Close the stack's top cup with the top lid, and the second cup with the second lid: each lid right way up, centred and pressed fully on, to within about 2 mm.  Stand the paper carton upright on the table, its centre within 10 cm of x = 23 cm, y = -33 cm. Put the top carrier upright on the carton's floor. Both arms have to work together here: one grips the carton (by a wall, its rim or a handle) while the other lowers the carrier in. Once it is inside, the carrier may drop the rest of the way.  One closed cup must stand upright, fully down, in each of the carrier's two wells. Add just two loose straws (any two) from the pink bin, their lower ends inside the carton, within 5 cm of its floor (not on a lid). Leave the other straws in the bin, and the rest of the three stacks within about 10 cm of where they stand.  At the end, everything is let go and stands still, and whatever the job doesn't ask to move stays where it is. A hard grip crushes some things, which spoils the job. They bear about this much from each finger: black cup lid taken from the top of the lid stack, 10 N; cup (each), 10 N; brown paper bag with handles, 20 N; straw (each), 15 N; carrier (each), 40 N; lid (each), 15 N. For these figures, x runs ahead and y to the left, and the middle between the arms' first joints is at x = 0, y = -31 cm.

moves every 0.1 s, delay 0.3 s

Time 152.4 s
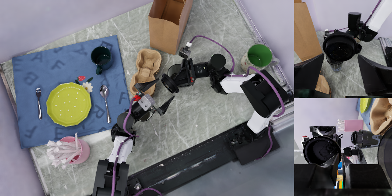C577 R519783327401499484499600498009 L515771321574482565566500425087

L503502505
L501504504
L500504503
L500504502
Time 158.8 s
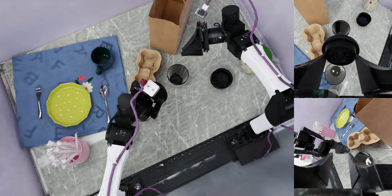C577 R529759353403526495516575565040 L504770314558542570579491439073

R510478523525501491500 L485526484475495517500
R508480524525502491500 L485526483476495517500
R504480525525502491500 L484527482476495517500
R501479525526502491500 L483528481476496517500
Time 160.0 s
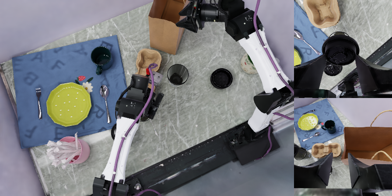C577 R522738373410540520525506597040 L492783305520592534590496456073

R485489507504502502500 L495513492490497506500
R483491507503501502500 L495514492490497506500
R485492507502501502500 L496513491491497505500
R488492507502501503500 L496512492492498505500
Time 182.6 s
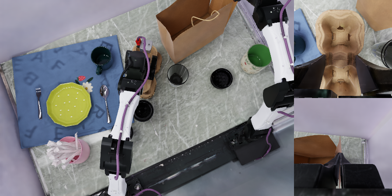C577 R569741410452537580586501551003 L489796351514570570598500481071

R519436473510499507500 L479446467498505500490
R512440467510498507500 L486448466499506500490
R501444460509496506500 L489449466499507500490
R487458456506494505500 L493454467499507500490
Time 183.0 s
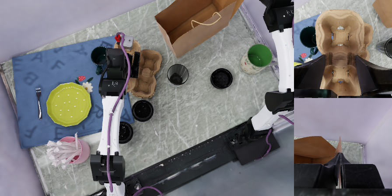C577 R572723404451528582586501551003 L474778347510569572599501486071

R479467455504493504500 L496458469499507500490
R475479460502493503500 L498465472500507500490
R472488461501493502500 L499468472499507500490
R473494463499494501500 L499468472500506500490
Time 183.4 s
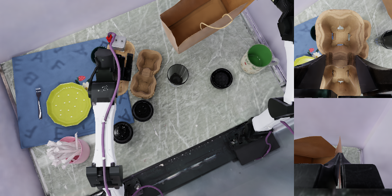C577 R575707393449518584586500552003 L469765341512569571598501482071

R475499467498495500500 L499466474501506500490
R478501467498496500500 L500466473501506499490
R480503467498497499500 L500466472501506499490
R483505469497498499500 L500468472502506499490
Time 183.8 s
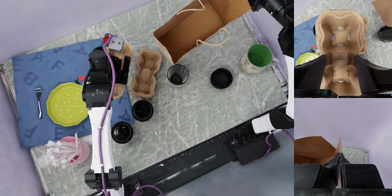C577 R567700379442515580581500559003 L467758336515570570598500479071

R483505467498498499500 L501469470502507499490
R484506466498498499500 L503470467502507499490
R486509469 L504470469502507499490
R486508467497499499500 L505471467503507499490
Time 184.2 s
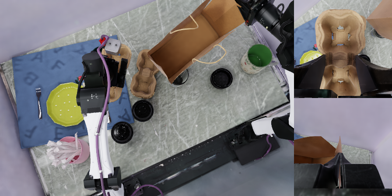C577 R561698367437515576577500564003 L466751331517569570597500476071

R487509467497500499500 L506472465503508499490
R488510470497500499500 L506475465502507499490
R489512470497500499500 L507476464503508498490
R489512470497501499500 L508478464504508498490
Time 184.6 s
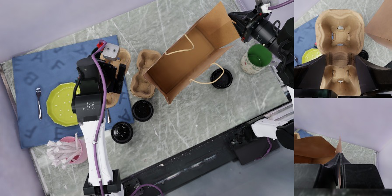C577 R556697355433515573573500568003 L466746326520569570596500472071

R489512472497501498500 L509481465503508498490
R489514471497501498500 L510485463503508498490
R490516471497502498500 L512489463502509498490
R490518476497503497500 L511494465501508497490
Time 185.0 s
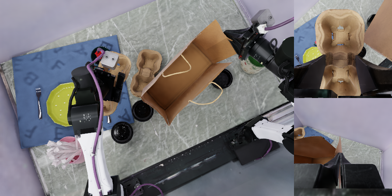C577 R552698340429516568569500572003 L466739317524566571595500467071

R491525479496504496500 L512494463502509497490
R492532484496505495500 L513494461503509497490
R493532492496506495500 L513496467502508497490
R494537498496506495500 L514495465503509497490
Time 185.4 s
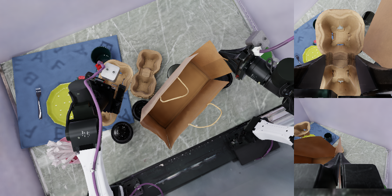C577 R548700326425518564565500576003 L467735309528564571593501463070

R495539503496506495500 L514496465503509497490
R495536505496505496500 L512500470502508497490
R493535504496504497500 L513498467502509497490
R491535505496503498500 L515497466503510496490
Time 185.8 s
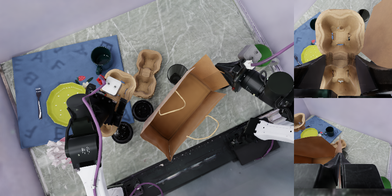C577 R548710320427525563565500576003 L470733300533561572591501458070

R490532505497503499500 L513500470501509497490
R490531505498502499500 L514500469501509496490
R489526506498502500500 L514499471501508497490
R489525506 L513502472501508496490
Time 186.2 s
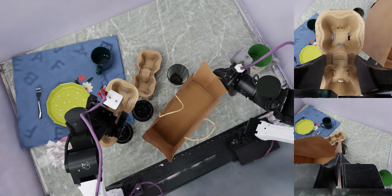C577 R549722320430534563567499574003 L471732291537558573589501453070

R489520505499502501500 L512502475500507497490
R490516506 L512502477500507497490
R491511507500501502500 L512502480500507497490
R492511508 L511503482499506496490
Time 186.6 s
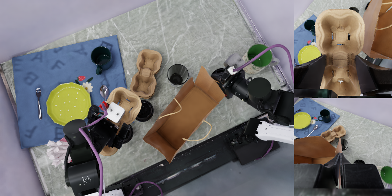C577 R549732320432539562567499574003 L473730284541555573586502450070

R492510508 L510503482499506496490
R492510508 L510503483499506497490
R492509507 L510503484499506497490
R492509507501501501500 L510503484499506497490
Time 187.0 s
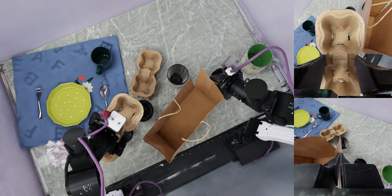C577 R549735320433540562568500574003 L474730280543554572585502447070

R492507507 L509503486499505497490
R491505507 L509504489499505497490
R491505507 L509504491499504497490
R491504507 L508504493498504497490
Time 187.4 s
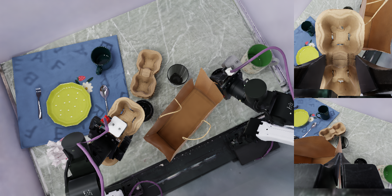C577 R549738320433541562568500573003 L475729277545553572584503445070

R491504507 L507504494498503497490
R492504506 L507503495498503497490
R493503506 L507503495499503497490
R494502505 L506503495499503497490
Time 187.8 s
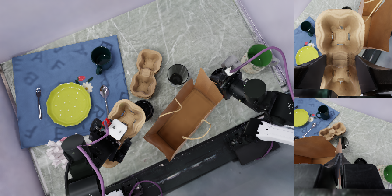C577 R549738320433541562568500573003 L476729276546553572583503445070

R496500503 L505503496499502498490
R498500502 L503501498
L501500499
hold
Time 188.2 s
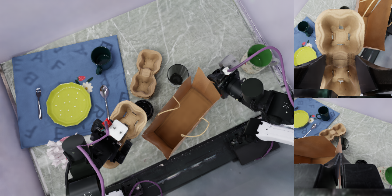C577 R547739321433540562568501573003 L477730275548553570582501443070

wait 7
L506503492497501502490
L513506483494503504490
L519508475492504506490
L520509469491503508490
L517508469491500508490
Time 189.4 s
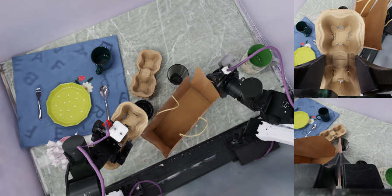C577 R547739322432539563568501573003 L478730274550553569581500442070

L515508470491498509490
L512508476491496508490
L510508480491495508490
L507507490492492508490
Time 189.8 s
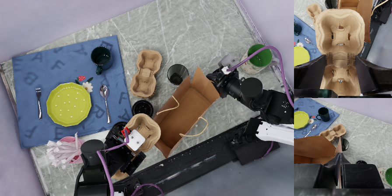C577 R547739322432539563568501573003 L487733265553561559574499433070

L506506496494491508490
L507505506495490508490
L508506516495490507490
L510505524496490506490
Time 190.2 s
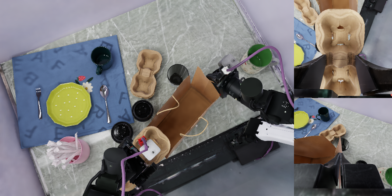C577 R547739322432539563568501573003 L493736257552569551571499429070

L511504528498491505490
L514501529500493504490
L516499531502495502490
L518495532505495500490
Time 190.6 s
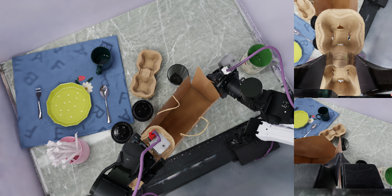C577 R547739322433540562568500573003 L496739258546576546572498431070

L520494533506496499490
L523494534506496499490
L524493536507496498490
L525492537507496498490
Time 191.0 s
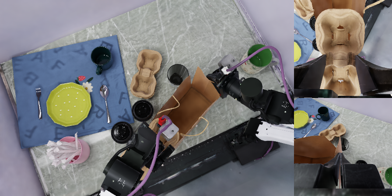C577 R547739322433540562568500573003 L501743265540582541574498433070

L524491537507496498490
L525488536507497498490
L525487535507497498490
L518488526506497498490
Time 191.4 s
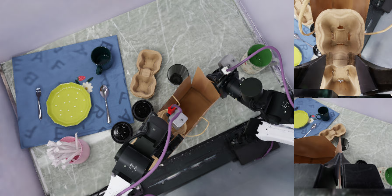C577 R547739322433540562568500573003 L508744273539582541574498433070

L516488524506497498490
L514488521505497499490
L515487522505497499490
L511491516504497500490
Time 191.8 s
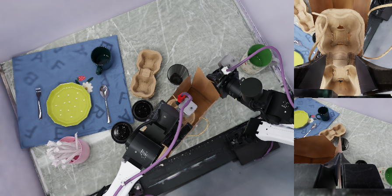C577 R547739322433540562568500573003 L514743281540581542574498433070

L507496512502497501490
L505496508502497501490
L506493510503497501490
L506494510503497501490
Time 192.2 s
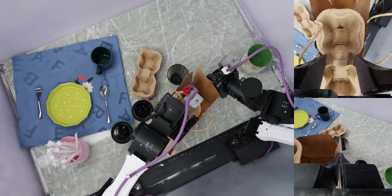C577 R547739322433540562568500573003 L519741287542579545574499433070

L506495510502497501490
L505496510502497501490
L504495509502497501490
L502496506502497501490
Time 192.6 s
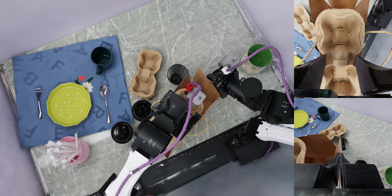C577 R547739322433540562568500573003 L521740289541579544574499433070

L501497504502497501490
L500497502502497501490
L500497502502497501490
L500497502503497501490
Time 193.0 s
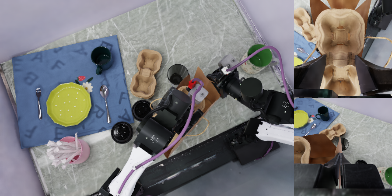C577 R547739322433540562568500573003 L522740291541580544574499433070

L500497503503497501490
L500497503503497500490
L500497504502498500490
L500497503
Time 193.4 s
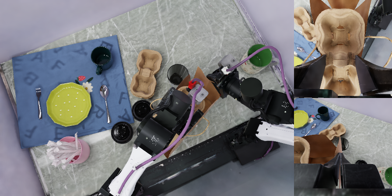C577 R547739322433540562568500573003 L522740290541580544575499433070

L500497503
L501499502
hold
hold
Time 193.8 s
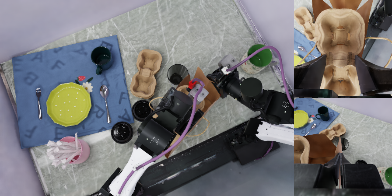C577 R547739322433540562568500573003 L522739291539580546576500435070

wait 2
L504511504
L506522506
L508532508
L509529508503500497490
L511524510507500495490
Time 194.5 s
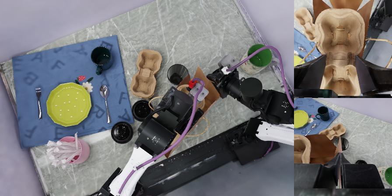C577 R547739322433540562568500573003 L522739291539579547576501435070

L511524509508500494490
L512526510508500494490
L512528511507500494490
R500502500 L513531512506500496490
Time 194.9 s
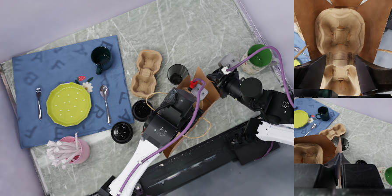C577 R547739322433540562568500573003 L524755293536583543576500435070

R501504501 L514533513504500497490
R501504501 L511521510504500497490
R502509502 L511522510502500498490
R503515503 L511529511500499500490
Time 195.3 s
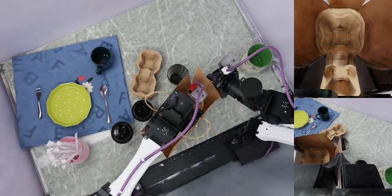C577 R547739322433540563568500573003 L526767295538581545576500435070

R503517503 L509530508
R503518503 L509541507496500503490
R502518503 L508544506496500504490
R501518503 L508539505497500503490
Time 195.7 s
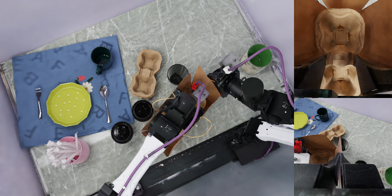C577 R548740323433538564569501572003 L529772298539579547576501435070

R501519503 L507542504496500504490
R500518502 L506541502496500503490
R500518502 L505539502496500503490
R500514501 L503530500496500503490
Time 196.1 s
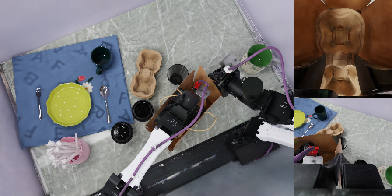C577 R549744324434539564570501572003 L532785301536583543576501435070

R500511501 L502525499497500502490
R499510501 L502521499497500502490
R499511500 L501521498497500502490
R499511500 L501523497497500503490
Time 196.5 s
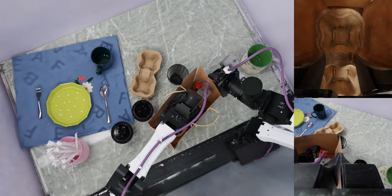C577 R550747325434539564570501572003 L534795302534585540576501435070

R499510499 L500522496497500503490
R499509500 L499519495497500502490
R499508499 L499518495497500502490
R499508499 L498518495497500502490
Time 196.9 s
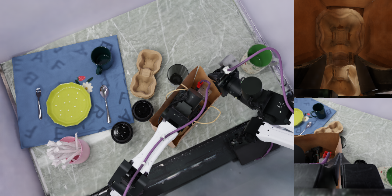C577 R550749325434539564570501572003 L535799303533586539576501435070

R499509499 L498519495497500502490
R499508499 L498516495497500502490
R498508499 L498513494497500502490
R498507499 L498510494497500502490
